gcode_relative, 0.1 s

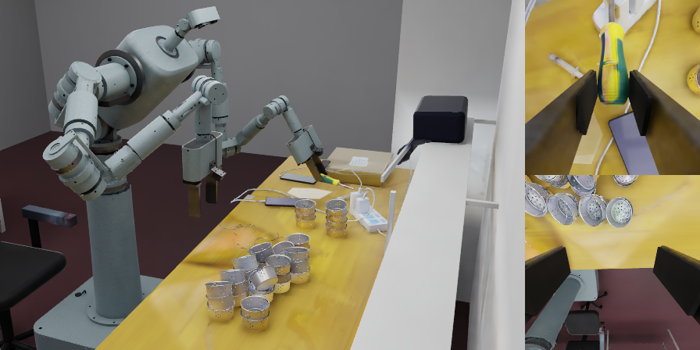R 383 -418 297, -3 0 -100, -1 -100 0, 88. L 500 334 134, 47 8 -88, -17 -97 -18, 33. Camera 1002 -1675 887, -32 88 -34, 94 34 0

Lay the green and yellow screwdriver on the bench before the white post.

T2 G91 G1 X0.7 Y-1.3 Z0.3 A0.0 B0.0 C0.0 S21.6
